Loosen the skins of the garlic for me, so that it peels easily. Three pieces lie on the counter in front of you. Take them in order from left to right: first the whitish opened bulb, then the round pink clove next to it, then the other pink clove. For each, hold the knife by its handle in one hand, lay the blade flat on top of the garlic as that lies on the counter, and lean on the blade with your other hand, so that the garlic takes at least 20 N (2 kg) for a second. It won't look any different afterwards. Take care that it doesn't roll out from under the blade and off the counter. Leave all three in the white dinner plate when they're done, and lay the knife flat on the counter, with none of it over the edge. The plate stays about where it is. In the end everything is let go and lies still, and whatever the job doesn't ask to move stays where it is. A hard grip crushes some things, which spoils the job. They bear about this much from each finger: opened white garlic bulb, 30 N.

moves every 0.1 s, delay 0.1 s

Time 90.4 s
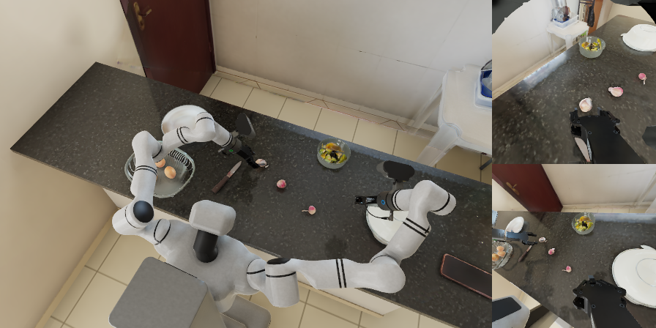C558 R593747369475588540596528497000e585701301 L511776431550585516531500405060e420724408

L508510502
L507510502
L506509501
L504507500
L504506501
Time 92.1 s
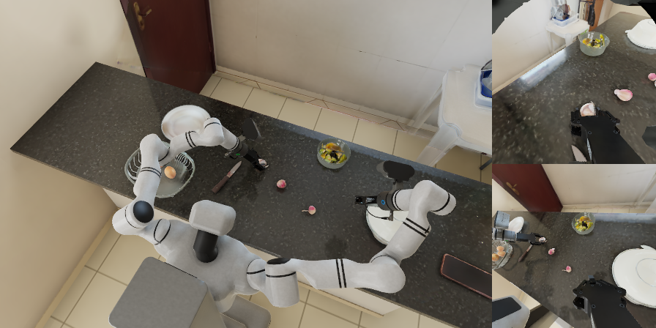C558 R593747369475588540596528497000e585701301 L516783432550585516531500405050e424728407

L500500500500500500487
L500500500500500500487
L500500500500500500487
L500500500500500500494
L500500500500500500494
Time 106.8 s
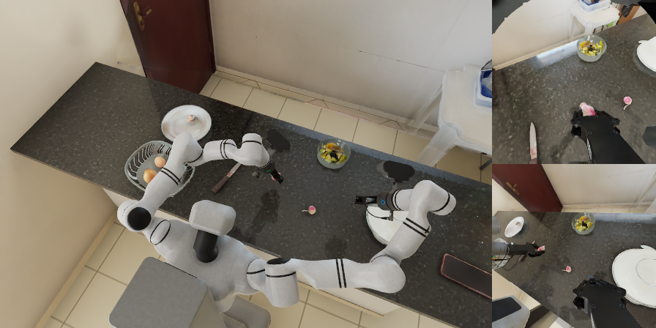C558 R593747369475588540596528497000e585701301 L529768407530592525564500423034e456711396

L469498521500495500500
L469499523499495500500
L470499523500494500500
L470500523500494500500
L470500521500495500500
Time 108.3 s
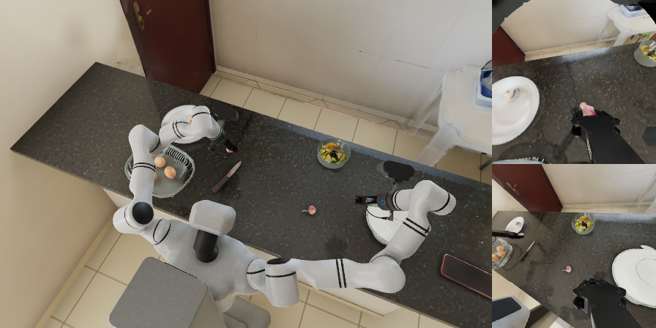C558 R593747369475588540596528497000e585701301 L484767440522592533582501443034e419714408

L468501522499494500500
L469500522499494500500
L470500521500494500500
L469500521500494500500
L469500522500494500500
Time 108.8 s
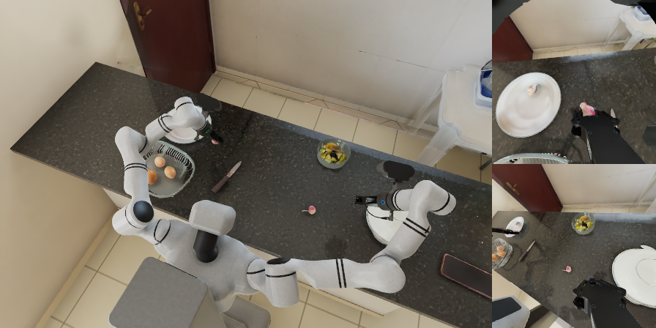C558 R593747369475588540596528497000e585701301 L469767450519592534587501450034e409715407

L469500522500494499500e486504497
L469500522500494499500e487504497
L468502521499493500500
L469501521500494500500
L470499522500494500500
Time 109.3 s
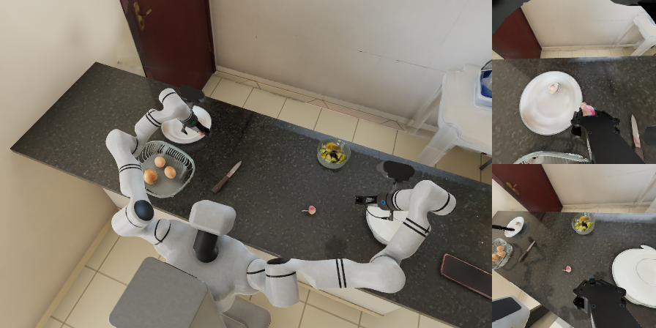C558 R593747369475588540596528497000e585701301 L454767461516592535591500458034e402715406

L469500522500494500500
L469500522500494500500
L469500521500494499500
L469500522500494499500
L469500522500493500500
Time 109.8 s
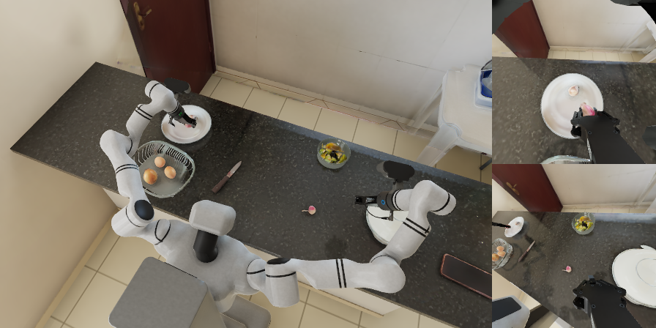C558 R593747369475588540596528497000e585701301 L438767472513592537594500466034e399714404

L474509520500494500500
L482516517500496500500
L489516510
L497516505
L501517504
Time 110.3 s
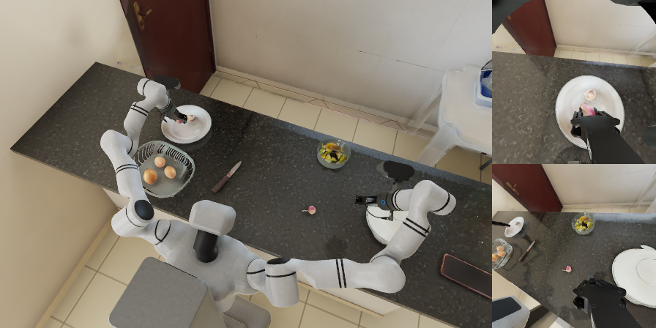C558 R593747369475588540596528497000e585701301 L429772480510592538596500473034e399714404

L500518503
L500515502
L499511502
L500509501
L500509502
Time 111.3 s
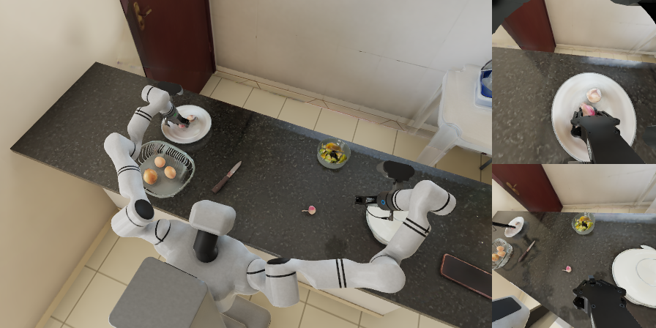C558 R593747369475588540596528497000e585701301 L429782482510592537596500473034e399720405

hold
hold
hold
L500501500500500500514
L500501500500500500514
L500500500500500500510
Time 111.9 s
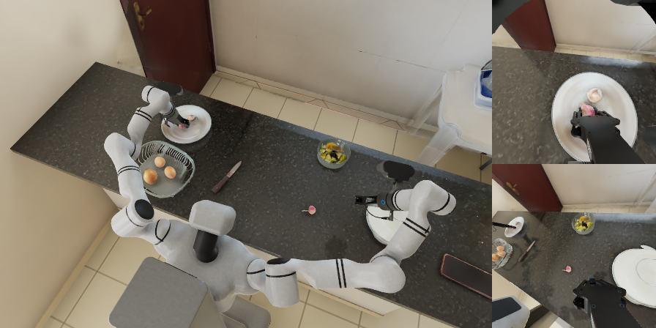C558 R593747369475588540596528497000e585701301 L429782482510592537596500473041e399720405

hold
hold
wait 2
L499489496
L498479493
L499469490
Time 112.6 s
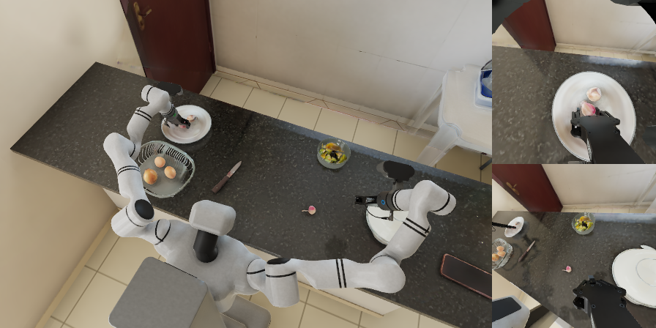C558 R593747369475588540596528497000e585701301 L429780481510592537596500473046e399719405

L500465488
L509472484501503499500
L518479480501505499500
L524490477501507500500
L526496478501507500500
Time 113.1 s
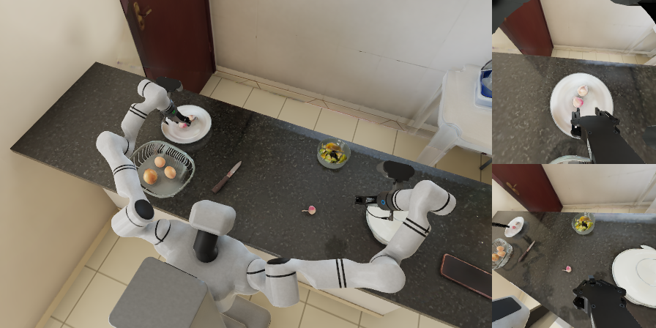C558 R593747369475588540596528497000e585701301 L434767473512592537595500469046e396714403

L527500478501507500500
L529501478501507499500
L529501477500507499500
L528500477500506500500
L530499477501507500500
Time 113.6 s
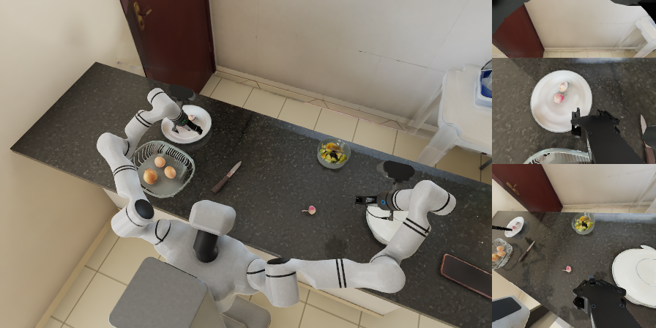C558 R593747369475588540596528497000e585701301 L448767461517591537591499459046e396716404

L531500477501508499500
L530501477500507499500
L529500477500507500500
L530499477500507500500
L530499477501507500500
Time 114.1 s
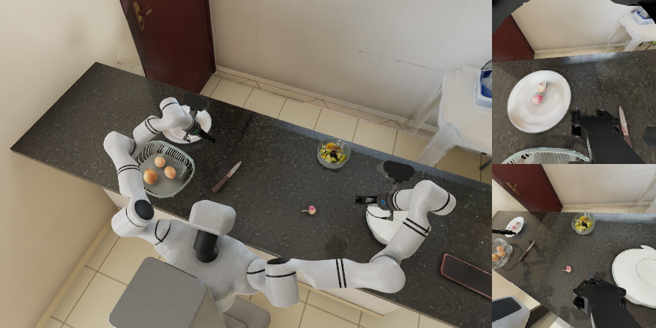C558 R593747369475588540596528497000e585701301 L462767450522591535586499449046e401717405

L530500477501507499500
L530500476501508499500
L529500476500507500500
L530500476500507500500
L531499477501507499500
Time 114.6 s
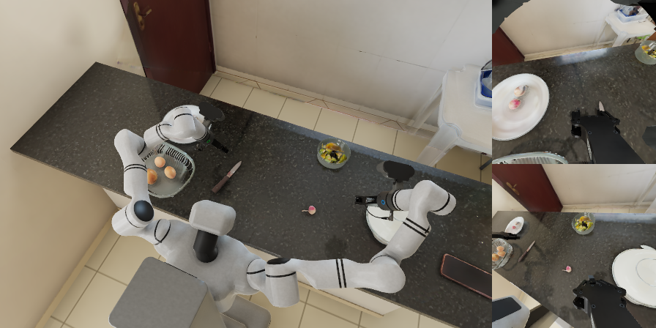C558 R593747369475588540596528497000e585701301 L477767438527590533580499440046e409718407

L530500477501507499500
L530500477501508500500
L530499477500508500500
L530499476500507499500
L530499476500506499500
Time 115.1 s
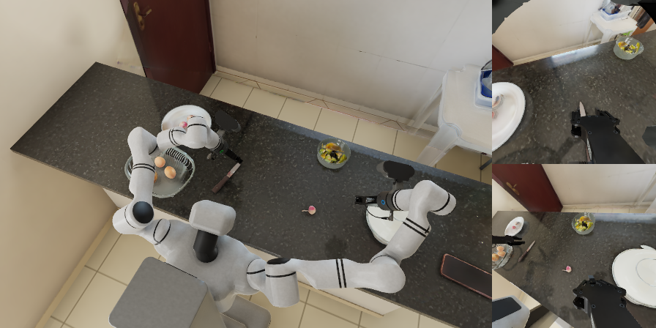C558 R593747369475588540596528497000e585701301 L492767427531590531572499431046e420717408

L530499476501507500500
L531499477501507499500
L531500477501507499500
L530500476500507499500
L530499476500507499500
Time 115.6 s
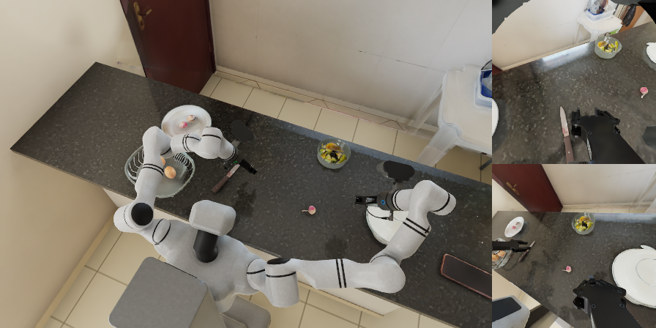C558 R593747369475588540596528497000e585701301 L506767415536589528564499423046e432716407

L530499477500506500500
L530500476501506500500
L530500476501507499500
L530501476500507499500
L529502476500507499500
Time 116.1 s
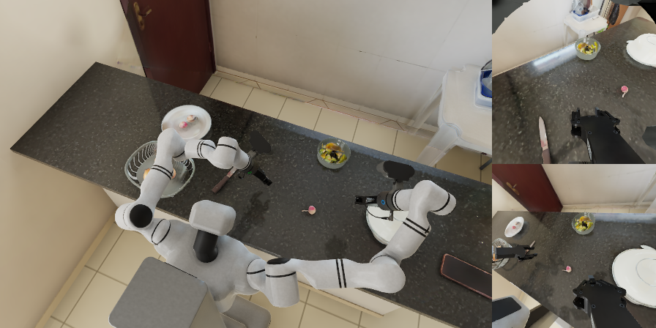C558 R593747369475588540596528497000e585701301 L521767404539589525554499416046e444715403

L529503475500507500500
L529503476500506500500
L530504476501505499500
L529505476501506499500
L529505475500506500500
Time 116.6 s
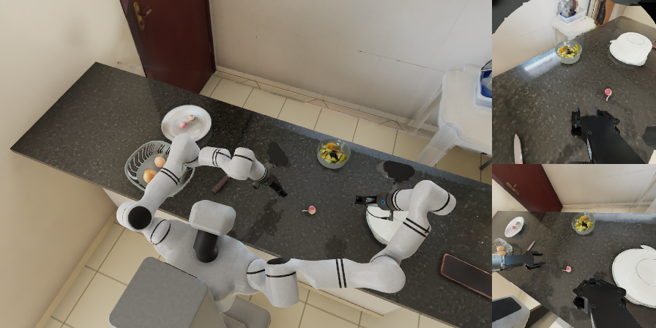C558 R593747369475588540596528497000e585701301 L536769393543588521545499411046e456715397

L529505477500506500500
L527506478500505500500
L522505481500504500500
L517504485500504500500
L510502491
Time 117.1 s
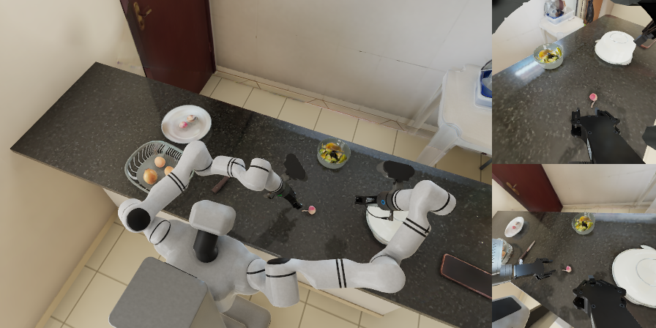C558 R593747369475588540596528497000e585701301 L548771382545588517537499407046e465714389

L508502493
L509502493501501500500
L509502493501502500500
L507501494
L506501495500501500500
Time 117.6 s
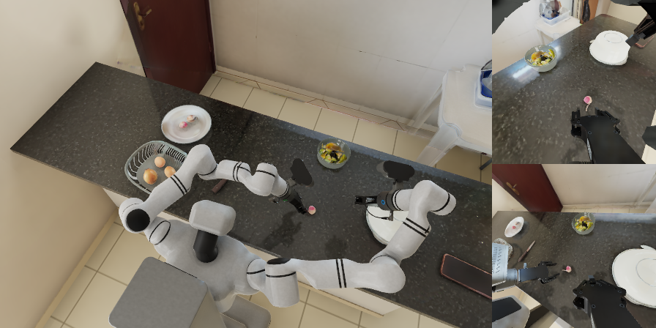C558 R593747369475588540596528497000e585701301 L553772379545588517534500406046e468714385

L506501495500502499500
L506501495
L506501495
L504501496
L502500498
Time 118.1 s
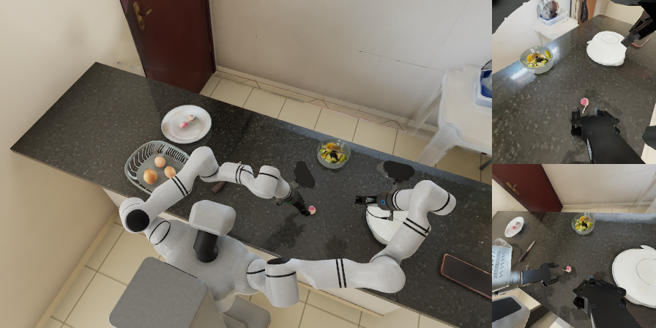C558 R593747369475588540596528497000e585701301 L555773376546587516533500406046e470714383

hold
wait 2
L508508502500501500505
L514514504500501500505
L512514503
L509512502
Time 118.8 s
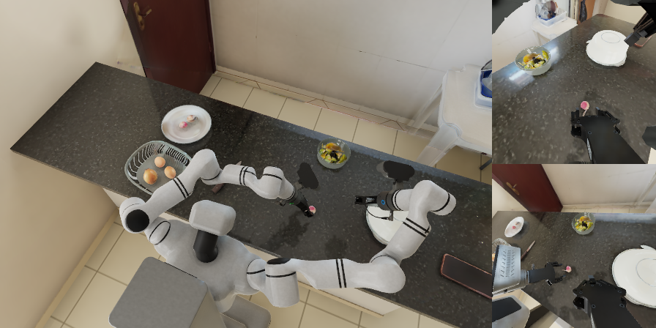C558 R593747369475588540596528497000e585701301 L559776377546587516532500405051e471716382

L507512502
L505511502
L504509501
L503507501
L503506500e501496498
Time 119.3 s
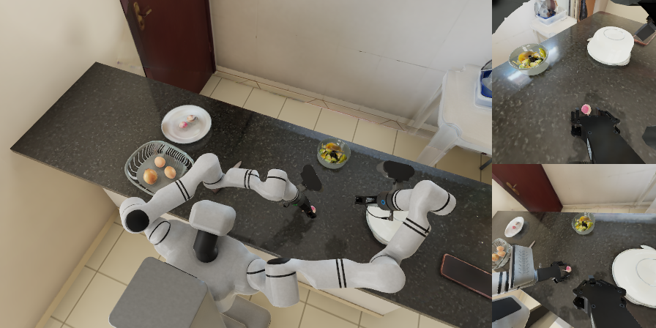C558 R593747369475588540596528497000e585701301 L562781378546587515532500405051e473718379

L503506501e502495498
L504504502
L504504502
L502504500
hold
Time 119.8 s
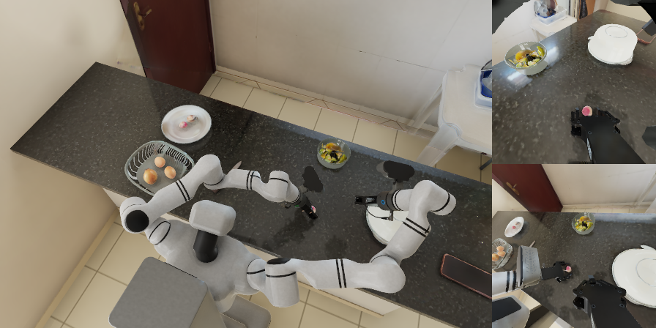C558 R593747369475588540596528497000e585701301 L564784379546587516532500405051e473717378

hold
hold
L499500501500500500494
L499500500500500500494
L500500500500500500487
L500499501500500500487
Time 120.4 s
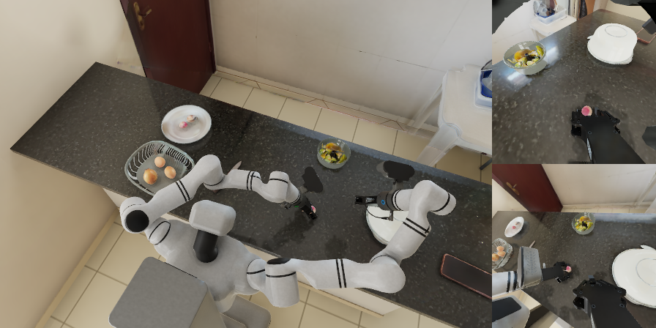C558 R593747369475588540596528497000e585701301 L564784378546587515532500405044e474717378

L500499501500500500487
L500499500500500500487
L500500499500500500487
L500500500500500500487
L500500500500500500494
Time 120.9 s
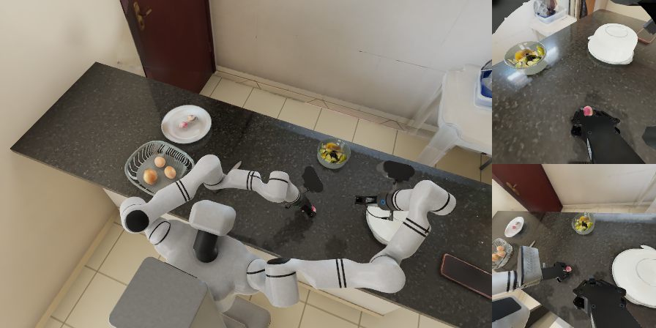C558 R593747369475588540596528497000e585701301 L564784379546587516532500405028e474717378

L500500500500500500494
L499495499500500500494
L497490499500500500504
L495478498
L492468497
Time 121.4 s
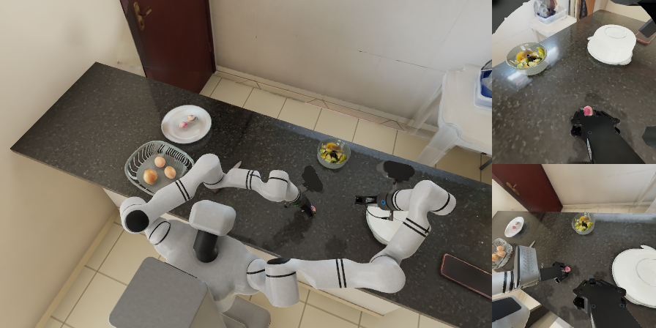C558 R593747369475588540596528497000e585701301 L563781378546588515532500405028e473716379

L488466501
L483469506
L476478514500496500500
L472486519500494500500
L470494521500494500500
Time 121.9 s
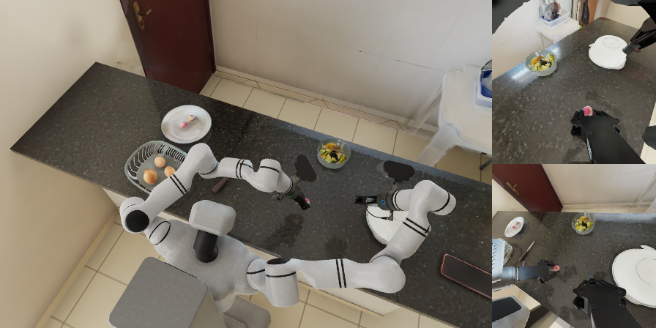C558 R593747369475588540596528497000e585701301 L554768381545588517535500406028e468709385

L470498522500495500500
L470500523500495500500
L469501524500495500500
L469501523501495500500
L469500523500494500500
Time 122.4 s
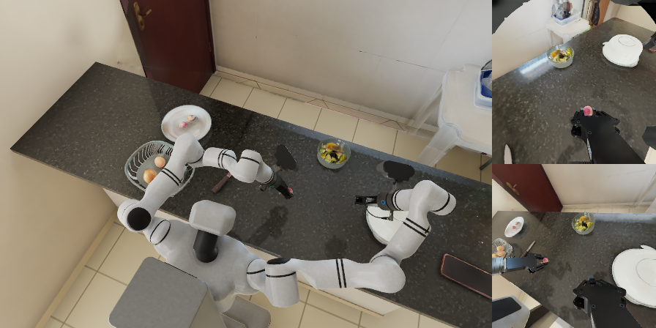C558 R593747369475588540596528497000e585701301 L539767391544587521543500410028e457710395

L470500523500495500500
L470499523500495500500
L469500522500494500500
L469500522500494500500
L469500522500495500500
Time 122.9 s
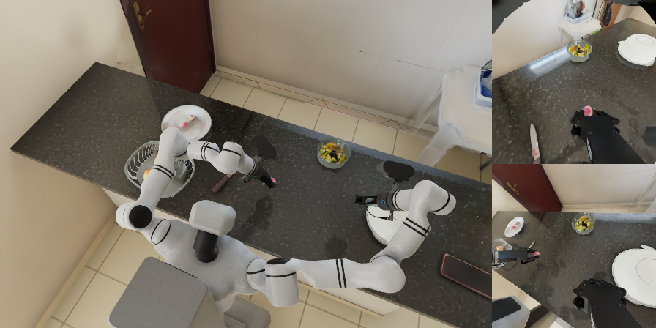C558 R593747369475588540596528497000e585701301 L524767402541588525551500414028e444712403

L470500523500494500500
L469500523500494500500
L469500522500495500500
L469500522500494500500
L469500522500494500500
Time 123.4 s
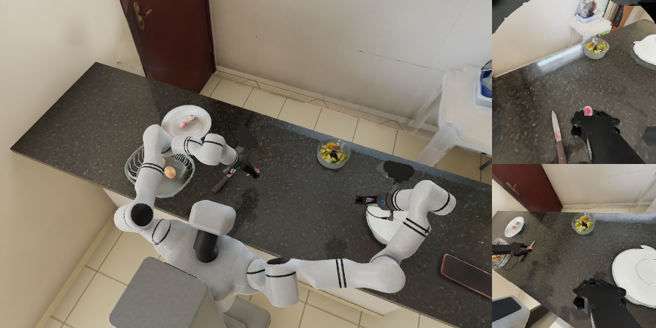C558 R593747369475588540596528497000e585701301 L508767412539588528559500419028e430714407

L468500522500494500500
L468500523500494500500
L468501522500495500500
L469501522500494500500
L469501522500494500500
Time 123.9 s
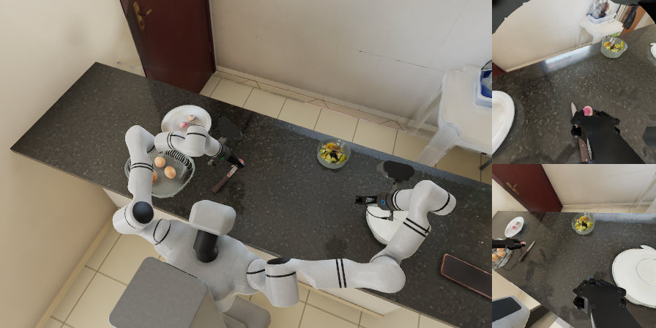C558 R593747369475588540596528497000e585701301 L493767423536588532566500425028e416715408

L469500522500494500500
L468500521500494500500
L468500521500494500500
L468501522500494500500
L469501522500494500500
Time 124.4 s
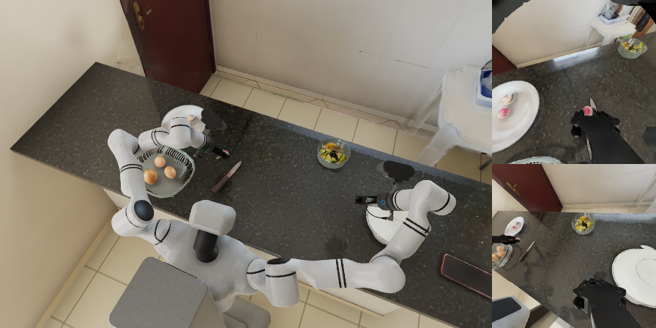C558 R593747369475588540596528497000e585701301 L478767434533587535572501431028e402716406

L469501521500494500500
L468500521499494499500
L468500521499494499500
L468501522500493500500e483506492
L468501521500494500500e486506492
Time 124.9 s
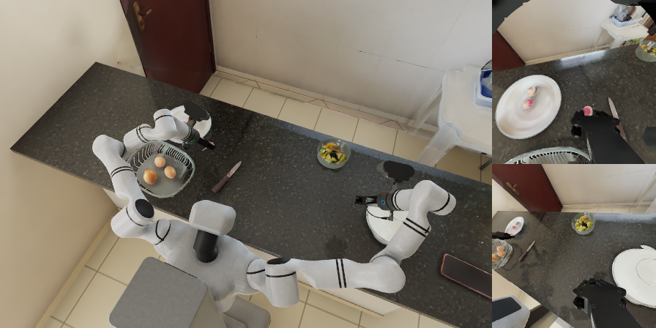C558 R593747369475588540596528497000e585701301 L463767444530587538578500438028e391717401

L468502521499494500500
L468502521499493500500
L469500521500494500500
L469500521500494500500
L468500521500494500500
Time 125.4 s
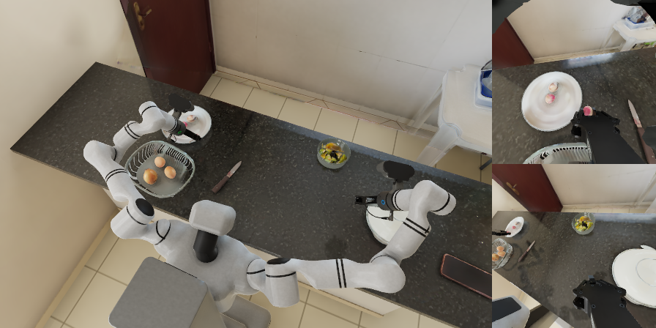C558 R593747369475588540596528497000e585701301 L447767455526588540583500445028e385719398

L468500521500494500500
L468500521500493499500
L469501521500493499500
L469502521500494500500
L475511521500495500500
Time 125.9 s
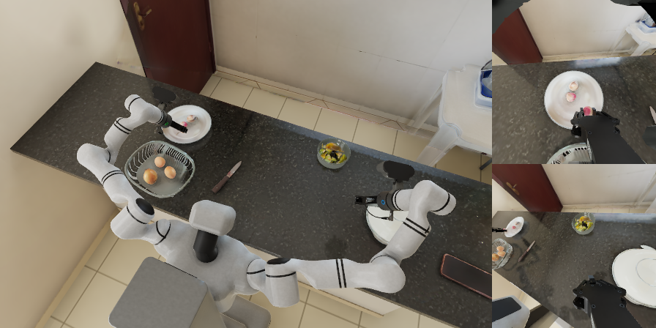C558 R593747369475588540596528497000e585701301 L432767465523587543588500453028e381718395

L482518518500496500500
L491517509
L498516505
L501516505
L501517503
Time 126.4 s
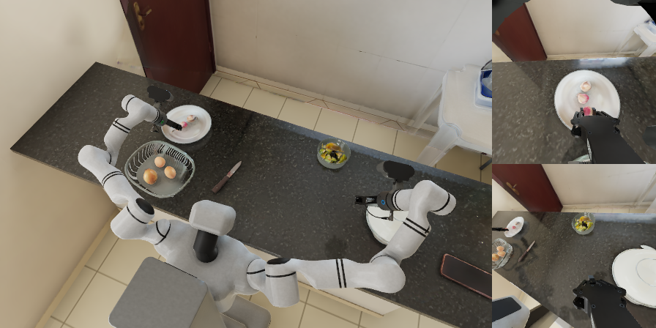C558 R593747369475588540596528497000e585701301 L426774472521587544590501457028e381721395

L501514503
L501511502
L500510502
L500509502
L500509501
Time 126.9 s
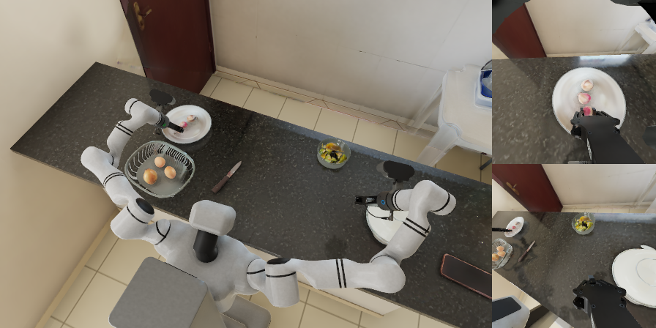C558 R593747369475588540596528497000e585701301 L426779473521587544590500457028e381724395

L501509501
L500508501
L500505501
L499503501
hold
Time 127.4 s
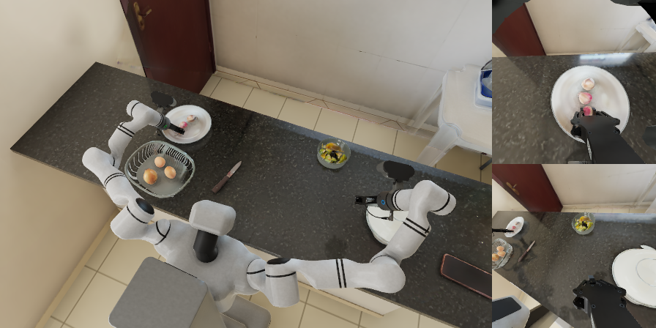C558 R593747369475588540596528497000e585701301 L427782474521587544590500457028e382726395

hold
hold
L500501500500499500515
L500501500500500500515
L501500499500500500511
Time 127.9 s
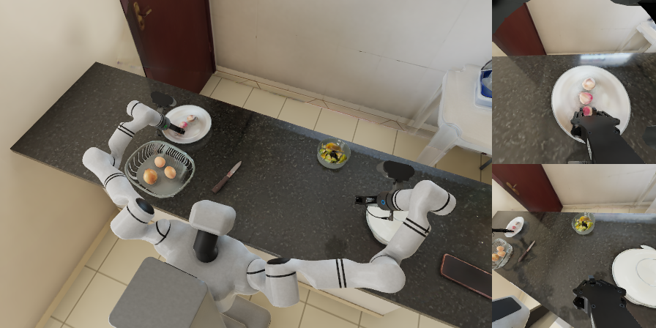C558 R593747369475588540596528497000e585701301 L426782474521587544590500457036e382726395

hold
hold
hold
hold
L496486494
L494471488
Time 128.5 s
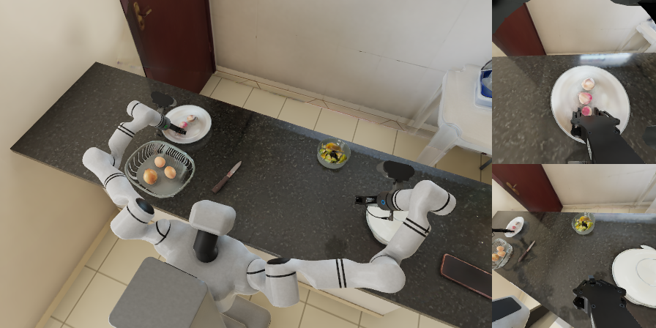C558 R593747369475588540596528497000e585701301 L427782473521588544590500457042e381725395

L492461487
L492461486
L491461486
L491461487
L495475493
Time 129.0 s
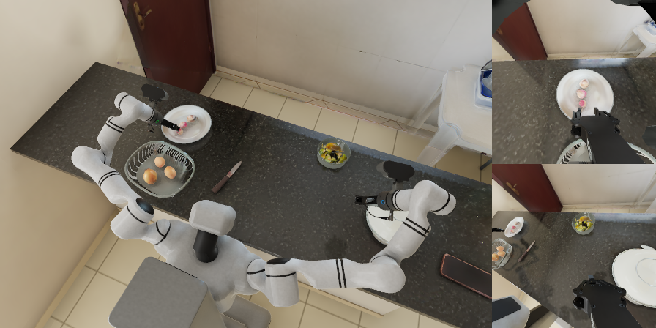C558 R593747369475588540596528497000e585701301 L423765466521588543590500457042e378717393

L499490499
hold
hold
hold
hold
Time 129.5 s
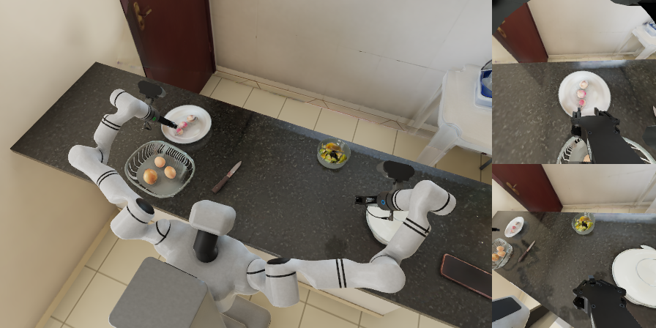C558 R593747369475588540596528497000e585701301 L422760465520588544591500457042e377714392

hold
hold
hold
hold
hold
